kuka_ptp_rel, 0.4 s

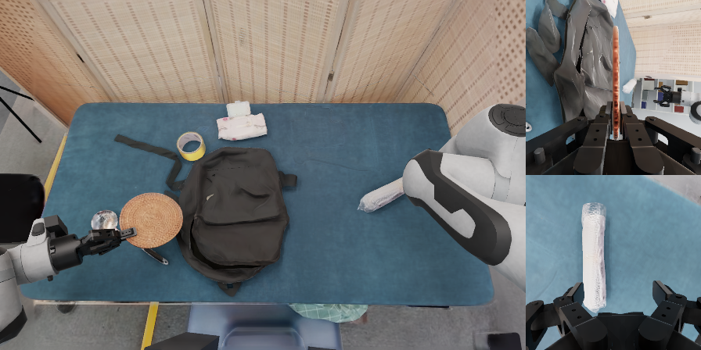R joints -11 4 -2 -130 -9 139 5, 532 -389 199, 7 -12 -99, -84 -55 1, 79. L joints 36 4 18 -150 -60 96 23, 335 364 180, 47 -82 -33, 15 -30 94, 7. Camera 216 2 888, 41 5 -91, 10 -99 -1

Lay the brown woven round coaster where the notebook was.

L: PTP_REL {A1 -9.41, A2 -9.27, A3 -9.90, A4 -9.12, A5 -11.20, A6 7.37, A7 -2.94}
L: GRIP(0.3)
